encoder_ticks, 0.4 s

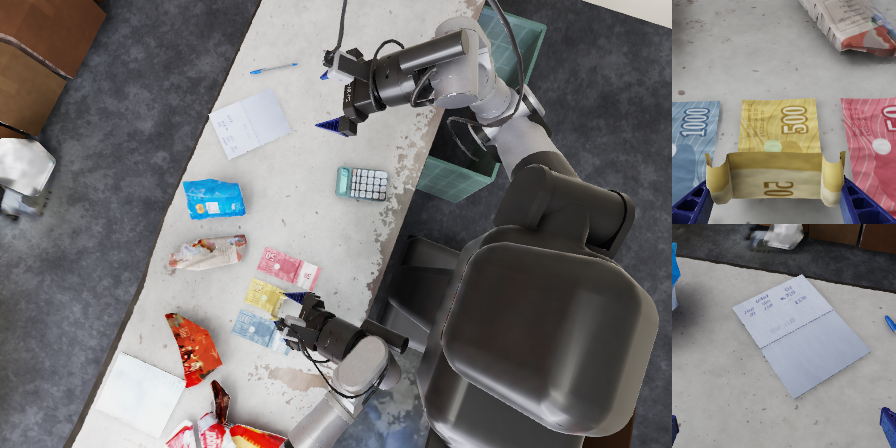R joints -17 -46 -28 -133 -61 90 -82, 436 -310 233, 78 24 -58, 29 -96 0, 103. L joints -67 54 -98 -144 -6 103 -24, 365 142 71, 85 1 -52, 1 -100 0, 64. Camera 285 -13 921, 4 -10 -99, -93 -37 0
1849,1520,1728,538,1356,3075,1114,103,1289,2659,929,414,1981,3225,1778,64

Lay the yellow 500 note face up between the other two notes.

1849,1520,1728,538,1356,3075,1114,103,1337,2655,959,418,2003,3209,1801,40
